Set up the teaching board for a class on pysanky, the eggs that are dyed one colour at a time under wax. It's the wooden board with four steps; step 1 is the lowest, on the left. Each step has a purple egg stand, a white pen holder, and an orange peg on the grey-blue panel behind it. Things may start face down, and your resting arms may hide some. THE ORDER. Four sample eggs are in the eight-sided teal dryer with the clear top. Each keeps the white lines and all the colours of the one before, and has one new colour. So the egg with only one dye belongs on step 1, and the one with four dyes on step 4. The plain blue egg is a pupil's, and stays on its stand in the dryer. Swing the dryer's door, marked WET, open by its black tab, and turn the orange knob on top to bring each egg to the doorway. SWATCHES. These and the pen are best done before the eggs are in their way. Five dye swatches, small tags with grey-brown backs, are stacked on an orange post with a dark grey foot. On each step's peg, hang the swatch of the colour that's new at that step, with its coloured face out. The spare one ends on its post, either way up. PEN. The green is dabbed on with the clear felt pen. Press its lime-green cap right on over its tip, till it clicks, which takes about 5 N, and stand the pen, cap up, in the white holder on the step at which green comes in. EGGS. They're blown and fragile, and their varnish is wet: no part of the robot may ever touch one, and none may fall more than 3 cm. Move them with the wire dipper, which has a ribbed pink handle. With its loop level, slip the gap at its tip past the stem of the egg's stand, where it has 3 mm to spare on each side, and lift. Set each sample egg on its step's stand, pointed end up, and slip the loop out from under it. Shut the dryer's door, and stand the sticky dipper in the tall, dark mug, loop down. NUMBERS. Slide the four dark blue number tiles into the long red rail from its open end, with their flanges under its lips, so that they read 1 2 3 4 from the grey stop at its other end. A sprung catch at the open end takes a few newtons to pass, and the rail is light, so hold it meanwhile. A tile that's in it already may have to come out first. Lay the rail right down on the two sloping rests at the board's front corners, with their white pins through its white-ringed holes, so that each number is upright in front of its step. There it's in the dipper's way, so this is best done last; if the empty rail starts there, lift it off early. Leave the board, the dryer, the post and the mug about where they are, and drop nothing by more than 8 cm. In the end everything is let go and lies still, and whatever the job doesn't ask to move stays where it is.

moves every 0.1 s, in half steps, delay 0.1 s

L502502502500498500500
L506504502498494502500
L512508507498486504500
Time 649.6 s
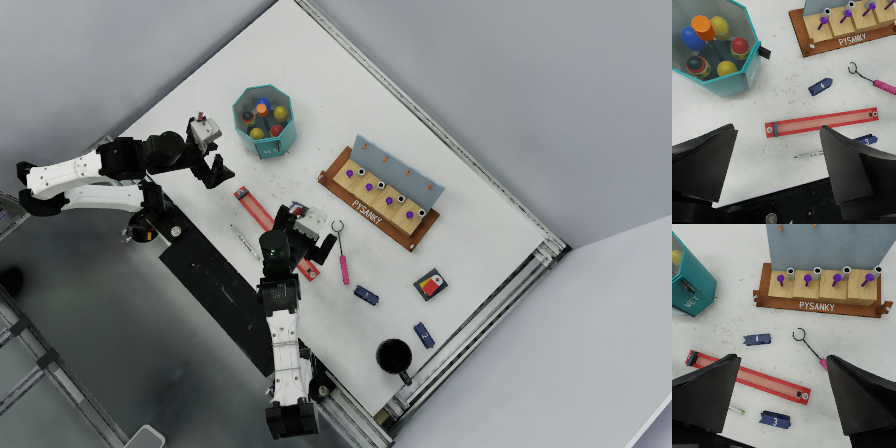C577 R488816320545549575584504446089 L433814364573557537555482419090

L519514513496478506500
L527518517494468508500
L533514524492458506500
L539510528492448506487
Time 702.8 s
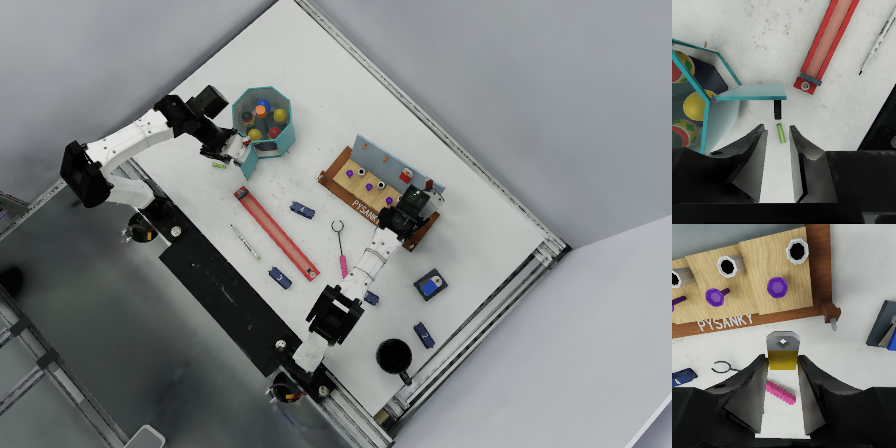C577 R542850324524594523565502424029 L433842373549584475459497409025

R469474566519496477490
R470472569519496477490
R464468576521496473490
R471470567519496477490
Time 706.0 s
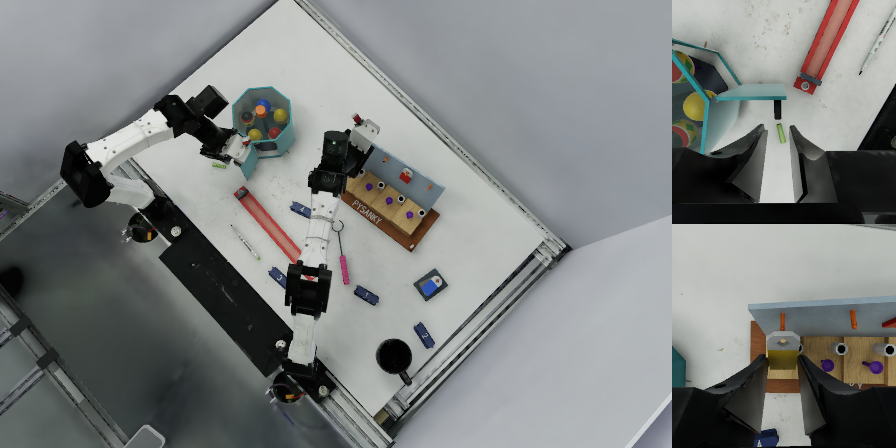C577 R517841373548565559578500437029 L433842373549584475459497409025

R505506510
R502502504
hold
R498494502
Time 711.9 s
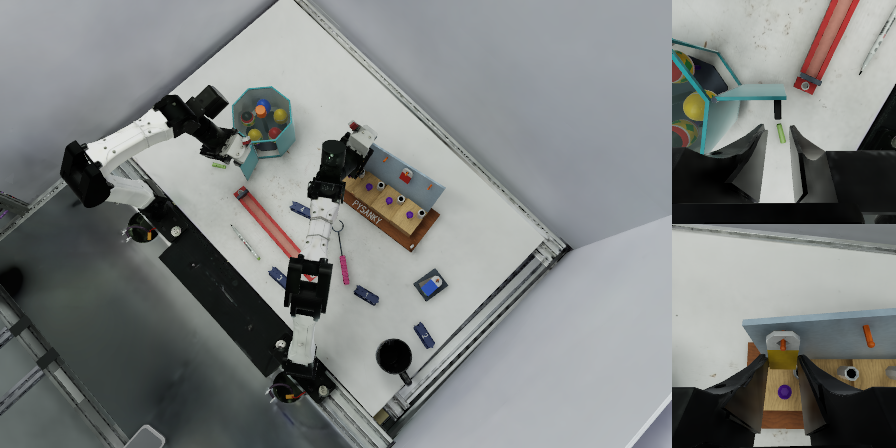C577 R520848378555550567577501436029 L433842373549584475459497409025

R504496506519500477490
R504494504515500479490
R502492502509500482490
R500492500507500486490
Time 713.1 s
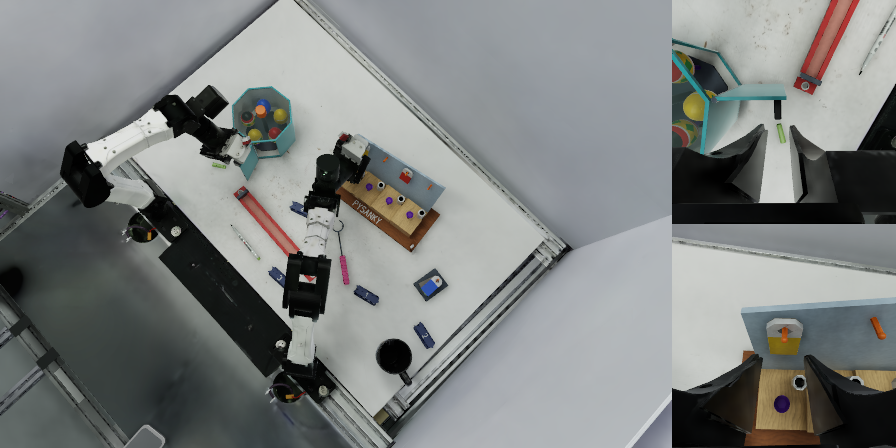C577 R519854377558538572579495439044 L433842373549584475459497409025

R517442517518506497500
R521432519522506495500
R519434519522504497500
R511436517520502497500
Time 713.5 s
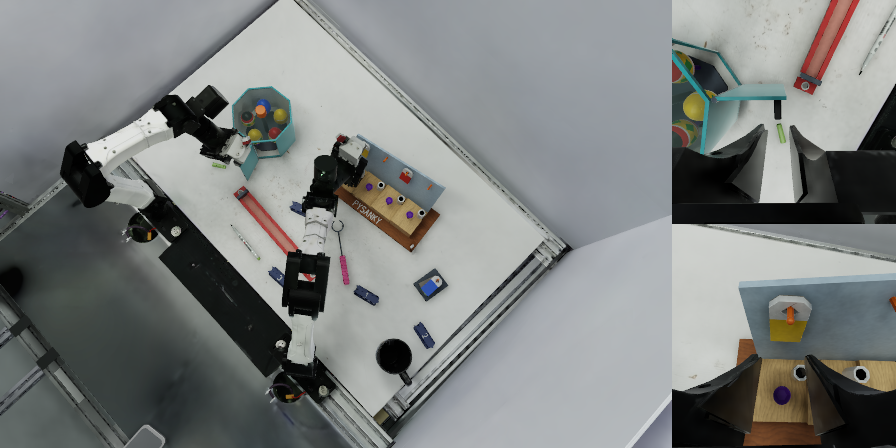C577 R518857376558541570579493439045 L433842373549584475459497409025

R503442512518502499500
R498452494512502501500
R495456482508502502500
R500458458502502506500
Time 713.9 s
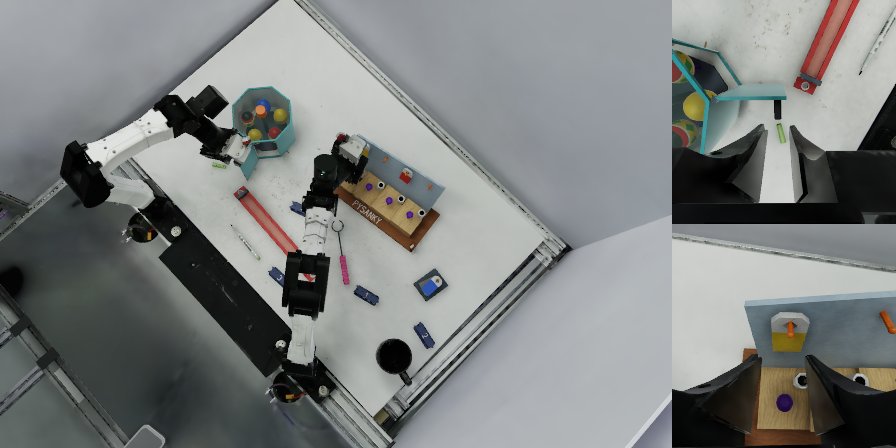C577 R519853378560536572578495438045 L433842373549584475459497409025

R505468436495502510500
R514488415485504517500
R525506403479504525500
R524518413477502525500
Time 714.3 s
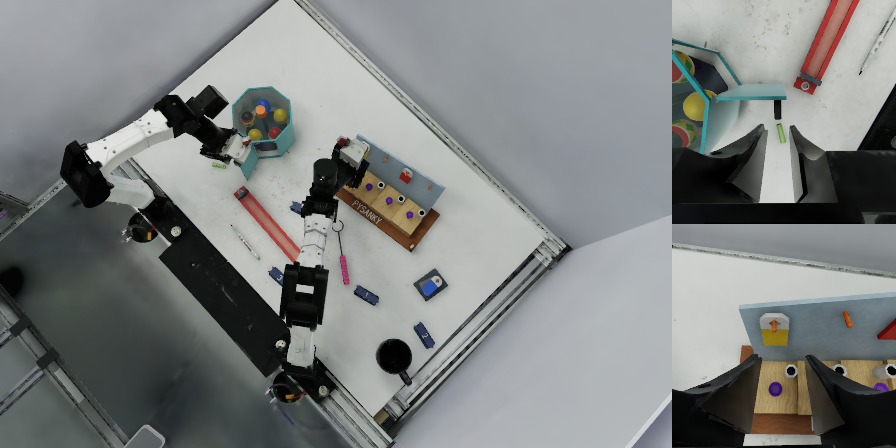C577 R520845371560537571577497436045 L433842373549584475459497409025

R529530411472502529500
R525538411470500531500
R525544403468498534500
R529538397468500536500
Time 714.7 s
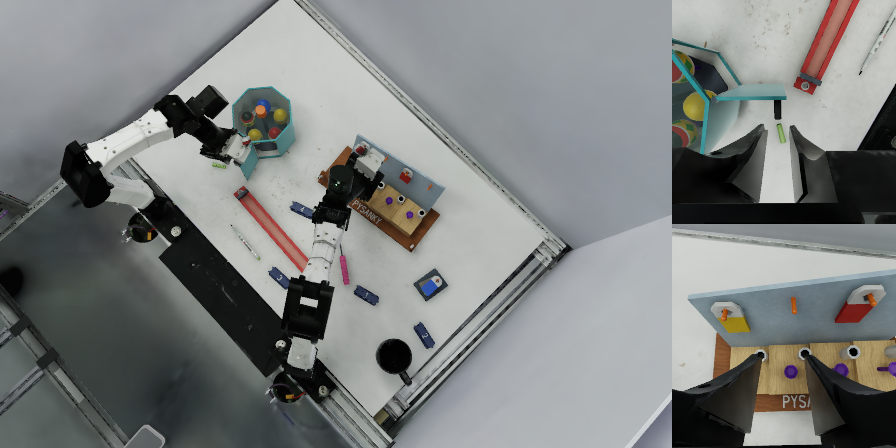C577 R527845361559548565575497434045 L433842373549584475459497409025

R530534393468500538500
R525534395466500538500
R508526422474498531500
R508516428476498531500
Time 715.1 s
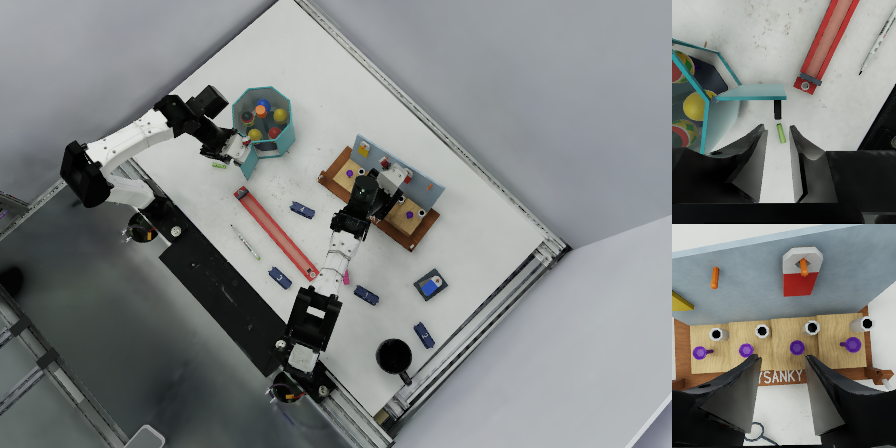C577 R536849346554564554573497431045 L433842373549584475459497409025

R510506428478496531500
R522502417476498533500
R520500431483498525500
R516506425479498527500
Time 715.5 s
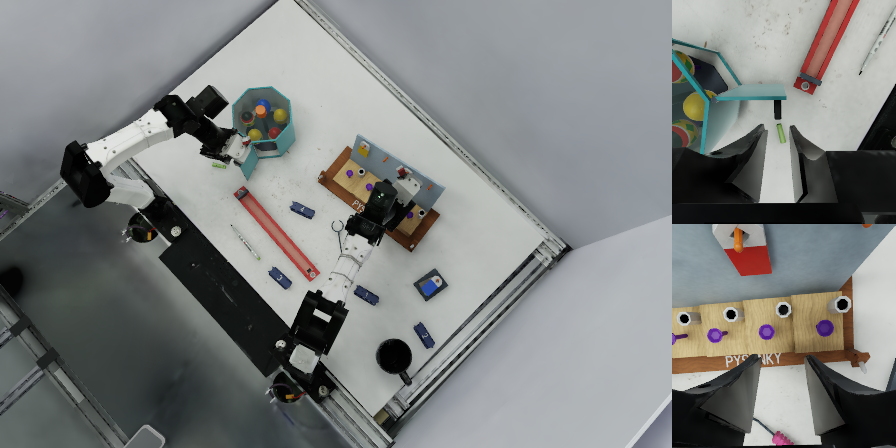C577 R541850337547575546571498430045 L433842373549584475459497409025

R510510422476496529500
R516508415474496533500
R512512431478496529500
R512526423474498531500
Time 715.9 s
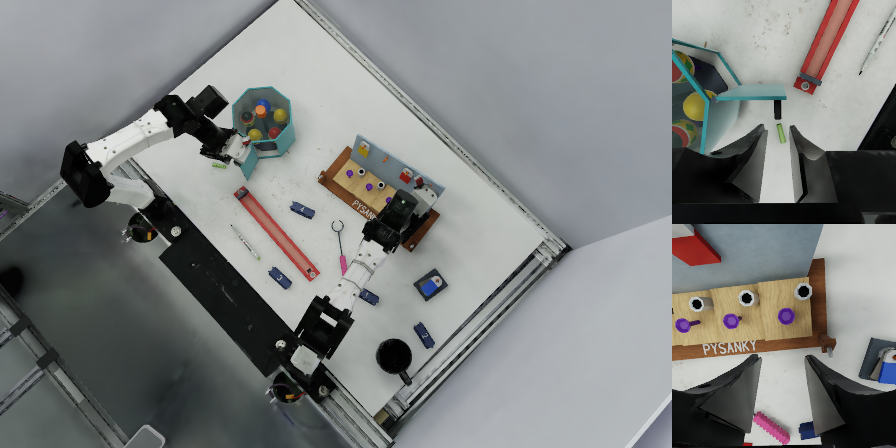C577 R547848327542581540570499428045 L433842373549584475459497409025

R506538420470496537500
R511542412466496540500
R502538428472496535500
R504536418472498535500
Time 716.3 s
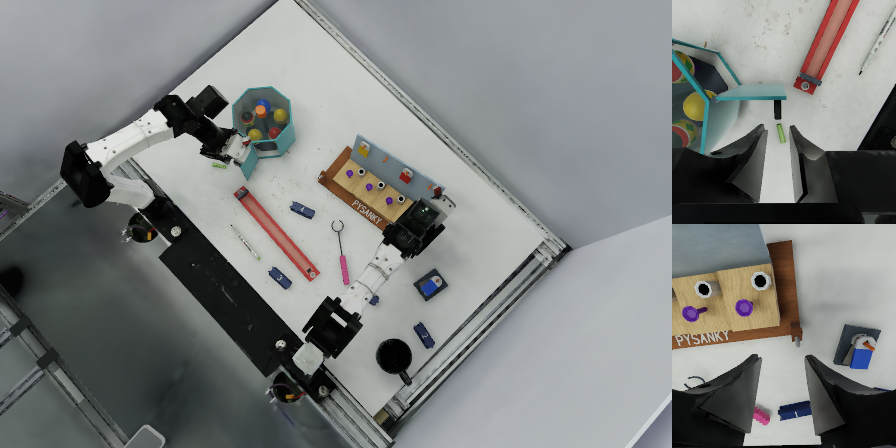C577 R554848318536588530568498427045 L433842373549584475459497409025

R500534416472496539500
R511530410470498541500
R502528426476498537500
R498534418474498539500
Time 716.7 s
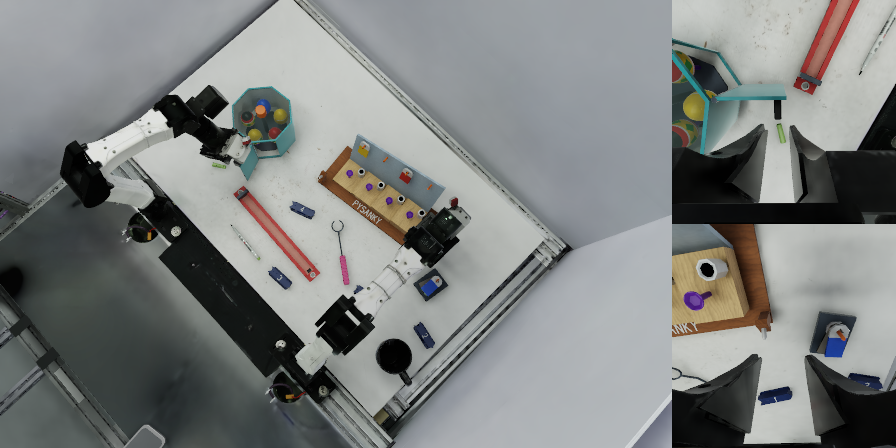C577 R561849308528594520567496426045 L433842373549584475459497409025

R490534419474498541500
R496532422474498539500
R494538424476498539500
R488538427476500537500
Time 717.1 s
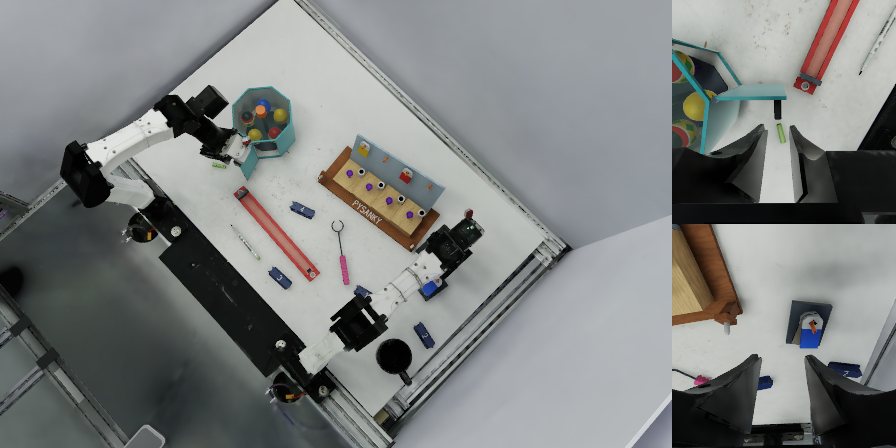C577 R566851299520597511566495425045 L433842373549584475459497409025

R483534439480498535500
R478528453484498531500
R474522465487498525500
R472522467489500523500
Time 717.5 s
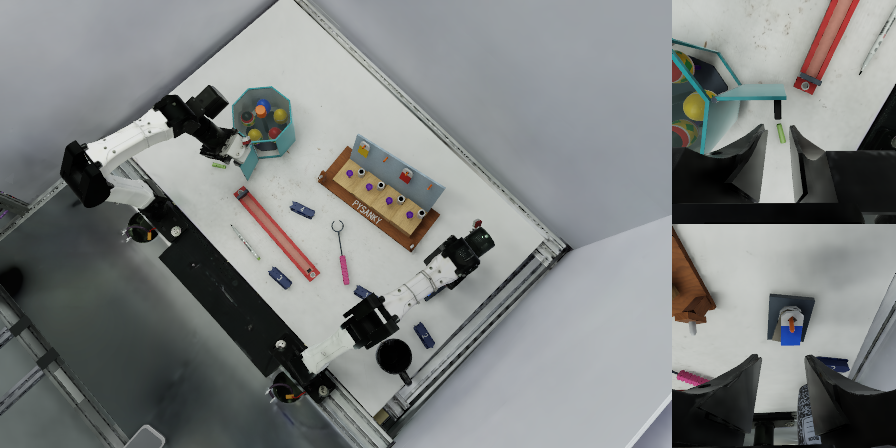C577 R570854293512599504566495425045 L433842373549584475459497409025

R473522471491500524500
R477524471491500522500
R480528469491502522500
R477526471491502522500
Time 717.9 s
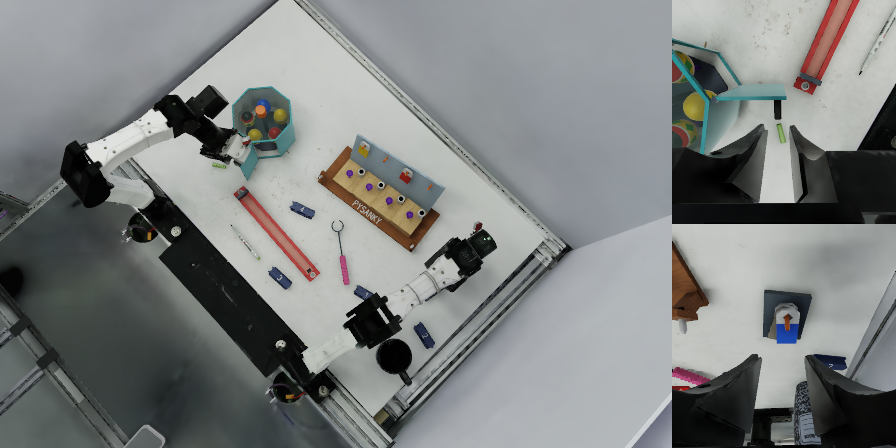C577 R570855291510599503567495426045 L433842373549584475459497409025

R475526477491502520500
R475526481493500520500
R473524481493500518500
R473520483493500518500
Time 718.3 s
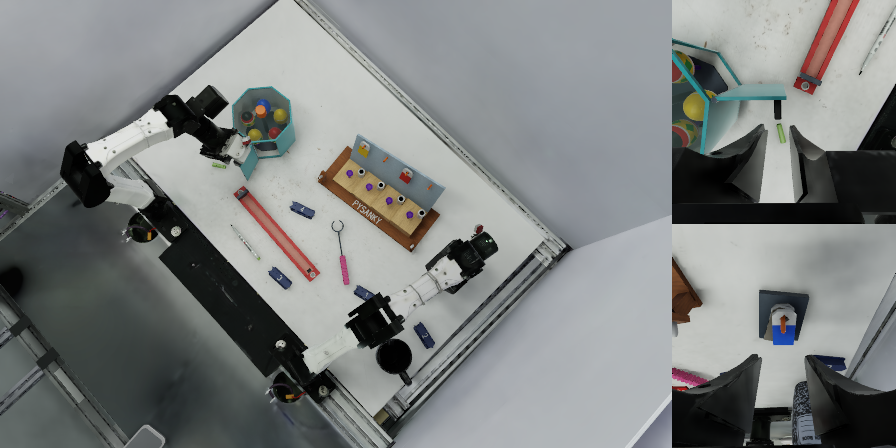C577 R570857290508600502566496425045 L433842373549584475459497409025

R473520483493500518500
R473520483493502518500
R473520483493502518500
R475518483495502518500
R479514487495502514500
